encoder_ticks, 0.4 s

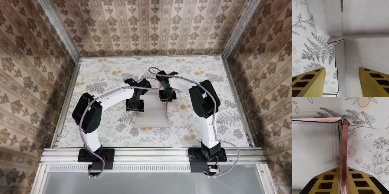R joints 31 120 86 -56 -1 30, 334 -104 22, -1 1 -100, 0 -100 -1, 5. L joints -43 104 78 -67 -2 -40, 240 91 85, -2 6 -100, -4 -100 -6, 44. Camera -169 0 946, 50 3 -86, 0 -100 -3
2400,3413,3025,1415,2040,2394,5,1561,3233,2941,1291,2025,1589,44

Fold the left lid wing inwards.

2400,3413,3025,1415,2040,2394,1,1549,3232,2900,1336,2018,1584,44
